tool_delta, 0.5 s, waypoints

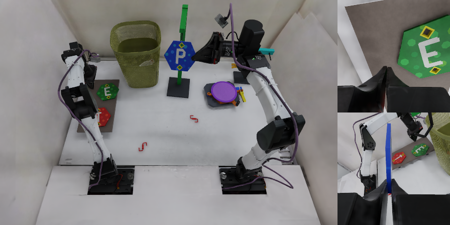R 100 517 542, -99 2 14, 13 45 88, 6. L -417 840 649, -1 97 25, 99 4 -12, 0. Camera 943, 0 87 50, 100 0 0

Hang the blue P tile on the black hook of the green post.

R501522507499502495494 L500500500500500500500
